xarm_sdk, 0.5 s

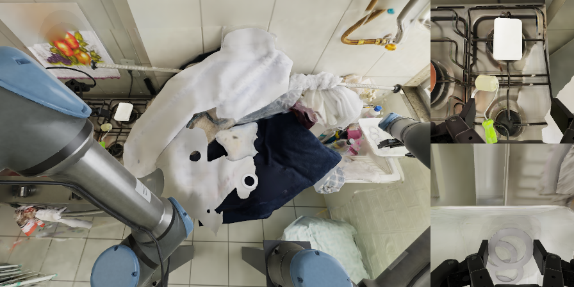R 531 -864 19, 20 1 -98, -6 100 0, 57. L 564 544 210, 37 0 -93, -1 -100 0, 88. Camera 68 -1 901, 47 2 -88, 2 -100 -1
right.set_servo_cartesian([530.6, -864.2, 19.0, 180.0, 11.7, -176.6])
right.set_gripper_position(550)
left.set_servo_cartesian([564.0, 544.3, 209.7, -179.9, -22.0, -0.8])
left.set_gripper_position(850)

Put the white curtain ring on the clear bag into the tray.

right.set_servo_cartesian([529.5, -868.6, 5.6, 179.9, 11.8, -176.5])
right.set_gripper_position(475)
left.set_servo_cartesian([563.9, 544.4, 210.0, -179.9, -22.0, -0.7])
